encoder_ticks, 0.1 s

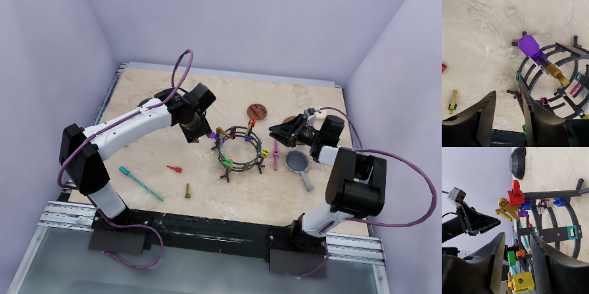R joints -10 96 41 26 -66 57, 354 -199 148, 51 83 -21, -2 -23 -97, 31. L joints -42 98 86 -59 -12 -70, 293 59 160, 38 -6 -92, 47 -85 25, 34. Camera -118 -37 864, 47 3 -88, 10 -99 2
1929,3140,2513,2341,1296,2691,31,1571,3163,3031,1381,1909,1254,34

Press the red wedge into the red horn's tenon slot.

1929,3140,2513,2341,1296,2691,32,1682,3073,2830,1374,2000,1061,34
